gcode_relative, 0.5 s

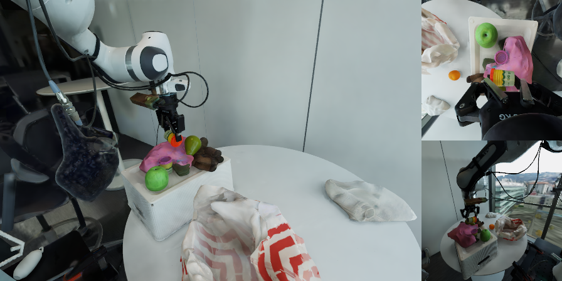R 569 231 287, 0 0 -100, 1 100 0, 65. Camera 196 -383 596, 61 67 -43, 71 -70 -8

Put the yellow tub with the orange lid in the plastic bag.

G91 G1 X-9.1 Y-26.9 Z0.0 A0.0 B-0.2 C-0.1 S25.0
